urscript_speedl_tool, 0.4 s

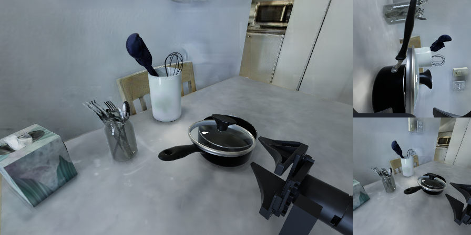R 179 272 286, -66 4 75, 7 -99 11, 67. Camera 373, -1 52 85, 100 2 0

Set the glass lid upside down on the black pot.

speedl(in_tool([0.001, -0.001, 0.033, -0.01, 0.01, 0.02]), a=5)
rq_move(42)
